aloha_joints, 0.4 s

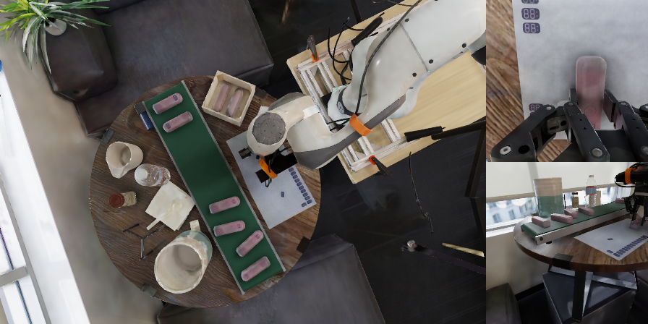R joints -2 -21 4 -147 0 127 90, 412 11 22, 0 -1 -100, 100 5 0, 30. Camera 510 96 963, -3 -7 -100, -89 45 0
[-0.041, -0.368, 0.076, -2.574, 0.006, 2.218, 1.565, 0.35]

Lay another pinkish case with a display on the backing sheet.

[-0.041, -0.364, 0.077, -2.567, 0.017, 2.211, 1.580, 0.00]
